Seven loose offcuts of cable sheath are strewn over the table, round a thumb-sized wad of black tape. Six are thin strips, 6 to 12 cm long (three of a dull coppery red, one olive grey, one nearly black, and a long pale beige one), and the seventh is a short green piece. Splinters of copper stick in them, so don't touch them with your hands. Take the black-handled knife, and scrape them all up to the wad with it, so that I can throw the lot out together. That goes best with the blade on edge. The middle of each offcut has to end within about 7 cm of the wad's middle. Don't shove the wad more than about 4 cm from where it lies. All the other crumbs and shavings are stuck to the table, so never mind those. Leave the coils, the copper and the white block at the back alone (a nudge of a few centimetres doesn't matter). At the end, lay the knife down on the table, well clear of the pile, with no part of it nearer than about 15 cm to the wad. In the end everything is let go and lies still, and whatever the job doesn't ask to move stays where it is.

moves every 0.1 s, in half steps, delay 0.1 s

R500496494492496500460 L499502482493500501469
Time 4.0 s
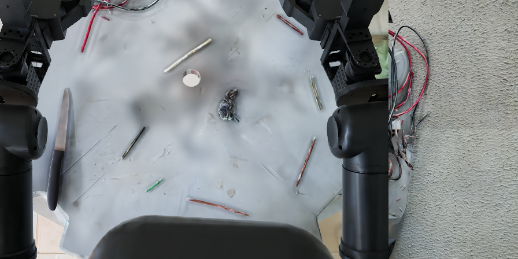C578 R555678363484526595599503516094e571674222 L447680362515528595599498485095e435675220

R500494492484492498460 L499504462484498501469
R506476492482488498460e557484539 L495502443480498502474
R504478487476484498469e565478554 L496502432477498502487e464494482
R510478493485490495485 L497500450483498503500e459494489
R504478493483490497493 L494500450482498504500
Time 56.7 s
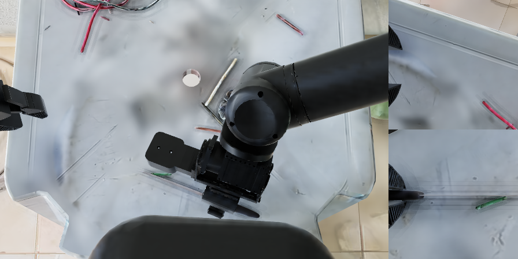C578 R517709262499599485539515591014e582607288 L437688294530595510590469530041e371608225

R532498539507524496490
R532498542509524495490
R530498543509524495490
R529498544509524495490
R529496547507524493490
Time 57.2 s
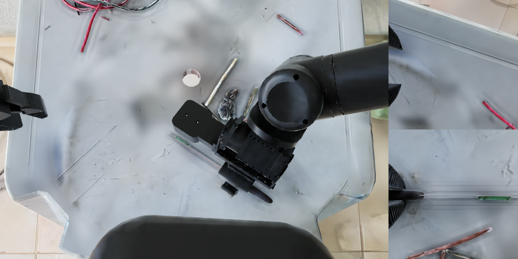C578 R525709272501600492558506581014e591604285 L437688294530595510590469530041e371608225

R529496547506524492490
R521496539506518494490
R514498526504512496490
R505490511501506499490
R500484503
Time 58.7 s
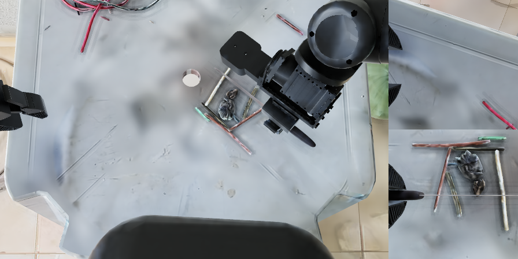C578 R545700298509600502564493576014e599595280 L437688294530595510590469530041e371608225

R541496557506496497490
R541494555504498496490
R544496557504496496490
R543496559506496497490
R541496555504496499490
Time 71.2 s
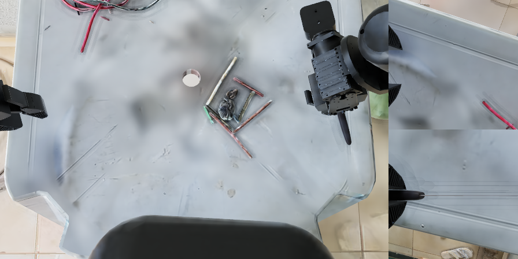C578 R573706304533594501593467519014e607593275 L437688294530595510590469530041e371608225

R508514503
R508514503500502497490
R508512503
R504508501
R503504500
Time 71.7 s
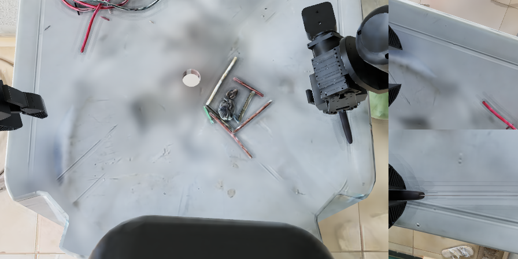C578 R574708305535594500592466518014e606595276 L437688294530595510590469530041e371608225

hold
hold
R499502499500502500514
R499500499500502500513
R489500497499500499511
R479500495500500500505
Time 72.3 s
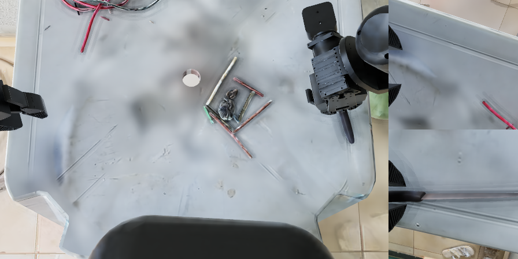C578 R574708305535594500592465517023e606595276 L437688294530595510590469530041e371608225

R470500495
R468498492
R469468494499498501517
R475440494499500501517
R477424502501500501512
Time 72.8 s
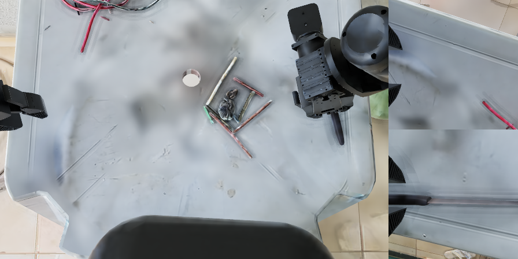C578 R568704303535594499592465517034e604594277 L437688294530595510590469530041e371608225

R479424501503500500505
R482438501
R486452500
R493474501e493474498
R497490503e493482501
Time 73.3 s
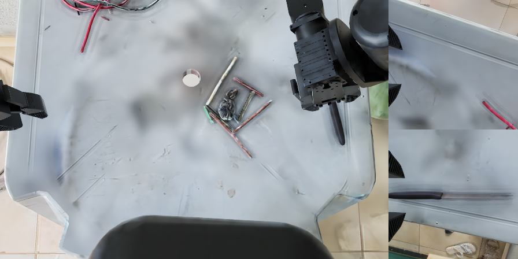C578 R564689303535594500592465517043e605586275 L437688294530595510590469530041e371608225

hold
hold
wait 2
R496512499500500508500
R492526497500500517500
R492544494498500527500
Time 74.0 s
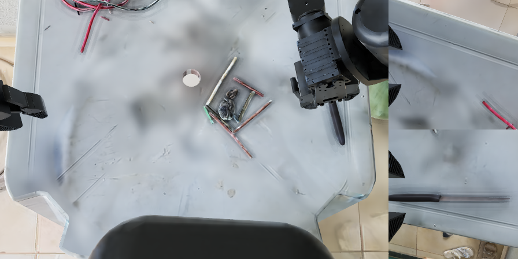C578 R563690303531595501594469517043e605585275 L437688294530595510590469530041e371608225

R489556494499500534500
R492560494499502534500
R492558494498500532500
R501550496500502520500
R511544500500502508500
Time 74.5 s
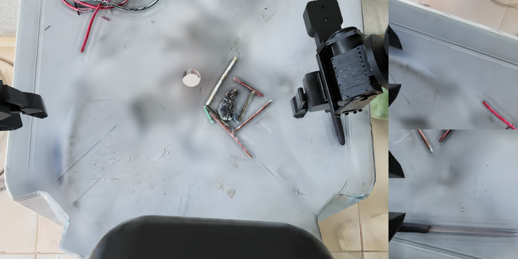C578 R559704302503600501598497518043e614593269 L437688294530595510590469530041e371608225

R517526500
R527512502
R528504506
R530500508
R530498508
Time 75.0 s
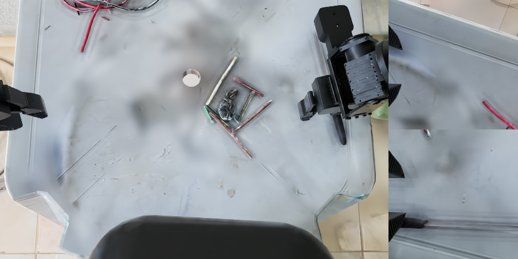C578 R564709303500600500598500518043e616595267 L437688294530595510590469530041e371608225

R528498506
R518474505
R510452504
R506428506
R506412506
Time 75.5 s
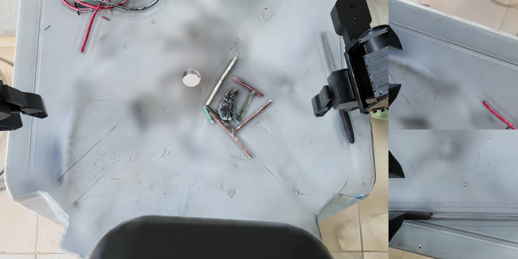C578 R568702303500600499598500518043e619592263 L437688294530595510590469530041e371608225

R504420507
R504438507
R503468503
R500490506
hold
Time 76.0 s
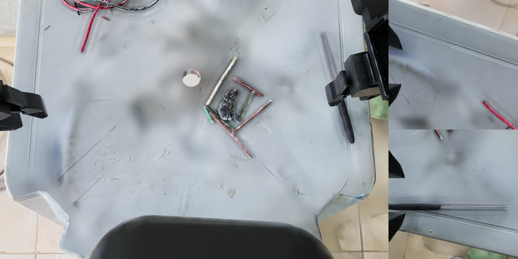C578 R569688304500600500598500518043e621587258 L437688294530595510590469530041e371608225

hold
R507518502
R513536504
R518552505
R520556503
R517550500
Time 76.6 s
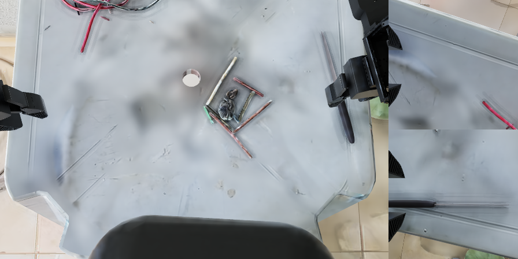C578 R572695305500600501598500518043e621589260 L437688294530595510590469530041e371608225

R513542502
R510534502
R508528500
R507522499
R506514500
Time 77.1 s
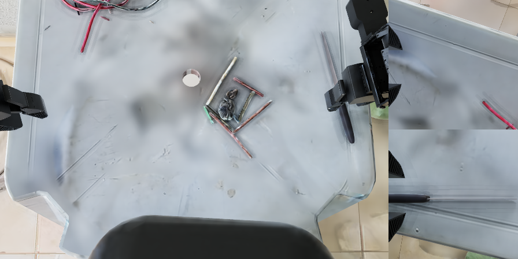C578 R574704306500600501598500518043e620593262 L437688294530595510590469530041e371608225

R503514500
R501516501
R501518499
R504516499
R504514499
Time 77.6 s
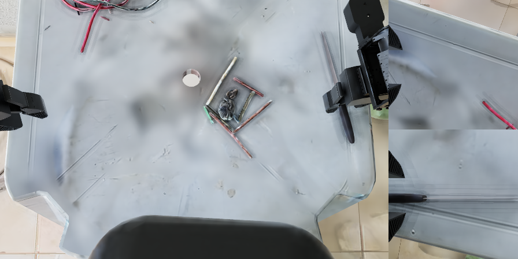C578 R574707306500600500598500518043e619594262 L437688294530595510590469530041e371608225

R503508500499500499481
R501504499500500500481
R501502499500500500486
R501502499500500500495
hold
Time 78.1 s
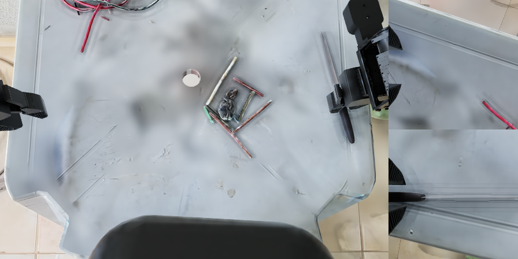C578 R575708306500600501598500518025e619595263 L437688294530595510590469530041e371608225

hold
hold
R500502500500500500476
R500502500500500500476
R500500500500500500484
R500500500500500500488
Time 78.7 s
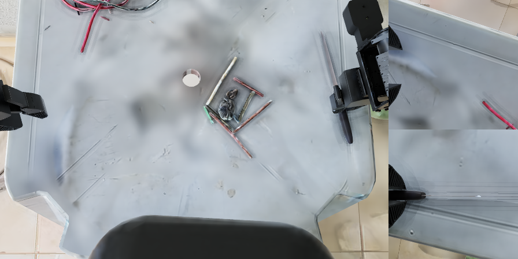C578 R575708306500600500598500518014e619595263 L437688294530595510590469530041e371608225

R500500500500500500488
R500500500500500500488
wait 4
R500496500498500507490
R500492500497500514490
R504490504497502523490
R504490507495502532490
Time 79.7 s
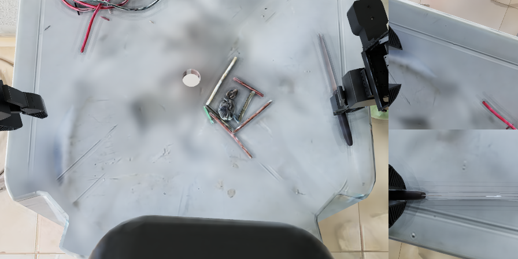C578 R574708304492600498598508519014e620595261 L437688294530595510590469530041e371608225

R507492507495502535490
R508496506494502534490
R506498503494502534490
R507500504494502534490
R507502502492502535490
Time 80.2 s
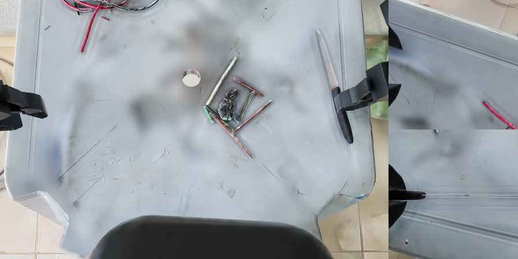C578 R574706305460591492589541517014e623597258 L437688294530595510590469530041e371608225

R506502503492502535490
R506502503494502534490
R504502504494502534490
R506504503494502531490
R507508502494500528490
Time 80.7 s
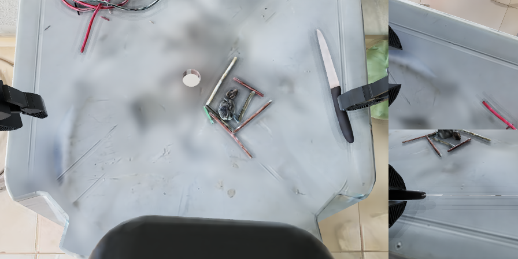C578 R573706305431572487570570513014e622602259 L437688294530595510590469530041e371608225

R507512499497500514490
R506514500
R501508501
R499506501
R500506500
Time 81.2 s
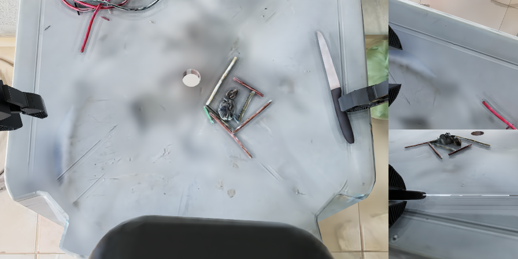C578 R574708305425565486564576512014e620606262 L437688294530595510590469530041e371608225

R501506501
R501506501
R500508500
R500510500
R500500500500500500490
